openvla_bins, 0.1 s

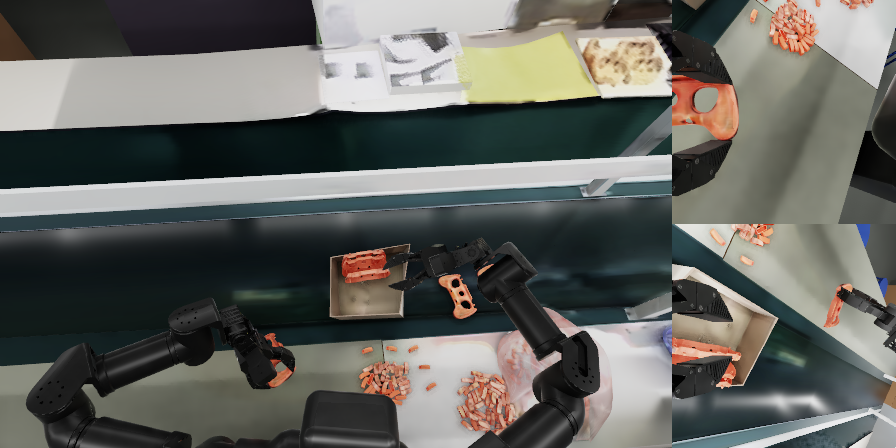R 154 147 1165, -76 36 55, -33 -93 15, 43. L -151 402 1094, 33 63 70, -82 56 -11, 68. Camera 1287, 1 -46 -89

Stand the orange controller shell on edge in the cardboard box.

126 132 120 130 118 124 105 135 124 122 127 140 133 118
